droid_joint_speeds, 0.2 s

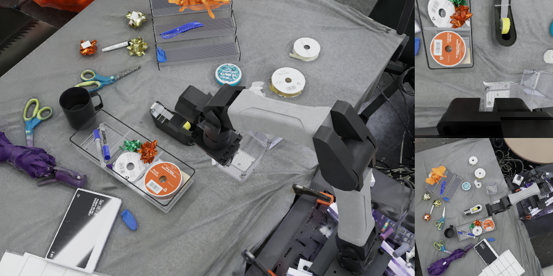R joints 3 109 87 -59 7 3, 349 -1 149, 16 -11 -98, -2 -99 11, 1. Camera 55 479 1151, 32 -43 -85, -80 -59 0

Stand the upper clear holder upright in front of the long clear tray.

[0.27, 0.04, -0.07, 0.08, 0.04, 0.16, 1.00]
